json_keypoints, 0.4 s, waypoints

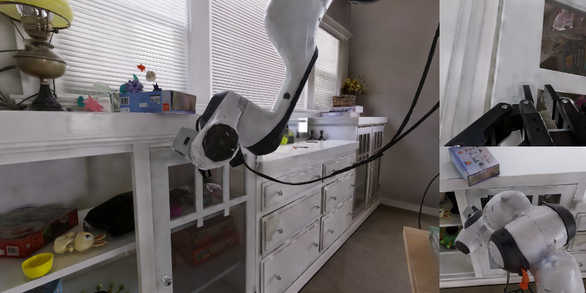R 694 10 -152, 74 -62 -26, -35 -4 -93, 20. Camera 210 538 -28, 59 -80 -11, -81 -59 -1
{"arm": {"points": [604.9, 84.0, -121.5, 701.1, 10.5, -133.5, 686.9, 8.9, -170.7]}}

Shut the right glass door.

{"arm": {"points": [525.6, 98.5, -117.9, 628.3, 24.5, -111.5, 599.7, 23.1, -187.7]}}
